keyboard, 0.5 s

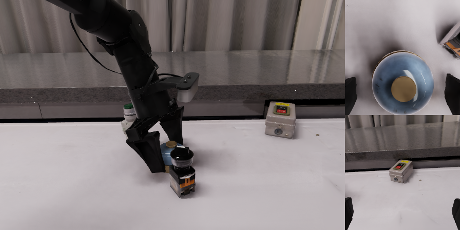R 273 78 170, -3 17 98, 100 9 1, 100. L -11 228 371, 30 94 -14, -36 -2 -93, 92. Camera 250, -1 38 92, 100 2 0

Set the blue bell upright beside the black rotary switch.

L> f7
